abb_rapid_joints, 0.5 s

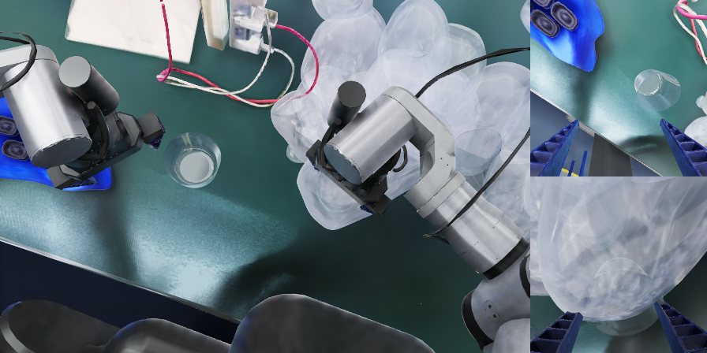R joints -68 -22 59 -76 -63 89 -5, 362 -17 61, 0 1 -100, -37 -93 -1, 84. L joints -35 101 -40 -129 91 66 -3, 265 309 174, 6 -6 -100, 74 -66 9, 103. Camera 136 37 1108, 19 7 -98, 34 -94 0
T_ROB_R: MoveAbsJ [-68.4,-21.8,58.5,-76.0,-62.5,89.3,-5.3], vmax, fine, tool0;
T_ROB_R: g_MoveTo 84.5;
T_ROB_L: MoveAbsJ [-35.0,100.8,-39.9,-129.2,90.8,65.7,-2.9], vmax, fine, tool0;
T_ROB_L: g_MoveTo 102.5;

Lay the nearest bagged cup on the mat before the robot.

T_ROB_R: MoveAbsJ [-69.8,-23.3,57.0,-80.1,-64.0,92.6,-2.9], vmax, fine, tool0;
T_ROB_R: g_MoveTo 43.3;
T_ROB_L: g_MoveTo 103.3;
